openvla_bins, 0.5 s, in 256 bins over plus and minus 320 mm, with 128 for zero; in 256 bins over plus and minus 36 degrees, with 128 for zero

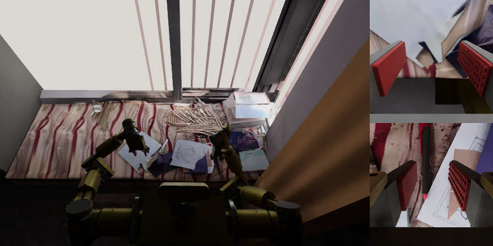R 213 242 1402, -1 57 82, -99 11 -9, 34. L -281 198 1363, 1 56 83, 100 1 -1, 56. Camera 1358, -1 -57 -82

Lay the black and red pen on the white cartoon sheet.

133 142 132 128 133 132 90 128 128 128 128 128 128 179
